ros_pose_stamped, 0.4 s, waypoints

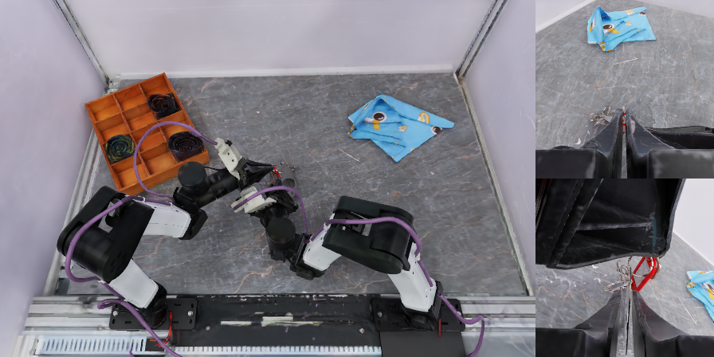R 297 19 97, 98 19 0, 16 -81 57, 11. L 314 37 152, 51 -86 2, -86 -51 1, 2. Camera -164 2 955, 49 4 -87, 1 -100 -4
right_pose: {position: {x: 0.2967, y: 0.0187, z: 0.0966}, orientation: {x: 0.653, y: 0.276, z: 0.691, w: 0.142}}
right_gripper: {position: 0.0112}
left_pose: {position: {x: 0.3138, y: 0.0369, z: 0.1518}, orientation: {x: 0.611, y: -0.343, z: 0.618, w: 0.356}}
left_gripper: {position: 0.0016}

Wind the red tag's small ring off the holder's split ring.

right_pose: {position: {x: 0.2962, y: 0.0189, z: 0.0983}, orientation: {x: 0.653, y: 0.272, z: 0.692, w: 0.142}}
right_gripper: {position: 0.0000}
left_pose: {position: {x: 0.3142, y: 0.0372, z: 0.1517}, orientation: {x: 0.611, y: -0.347, z: 0.615, w: 0.357}}
left_gripper: {position: 0.0000}
